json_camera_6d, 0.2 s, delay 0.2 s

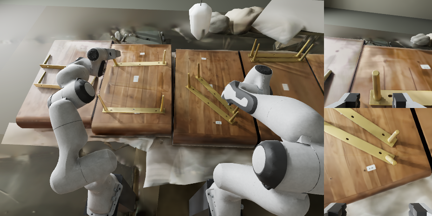R 403 -11 1013, -4 52 85, 92 34 -17, 65. L -385 -387 1371, 6 -28 96, 100 -5 -7, 34. Camera 1112, 0 -54 -84
{"right": {"position": [0.403, -0.011, 1.013], "rotation": [0.380, -0.781, 0.496, 0.924, 0.344, -0.166], "gripper": 0.065}, "left": {"position": [-0.385, -0.387, 1.371], "rotation": [-0.069, -0.960, -0.272, 0.996, -0.051, -0.073], "gripper": 0.034}}

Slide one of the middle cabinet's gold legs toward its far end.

{"right": {"position": [0.433, -0.028, 1.050], "rotation": [0.552, -0.706, 0.445, 0.833, 0.495, -0.248], "gripper": 0.056}, "left": {"position": [-0.365, -0.366, 1.317], "rotation": [-0.041, -0.990, -0.135, 0.998, -0.034, -0.051], "gripper": 0.056}}
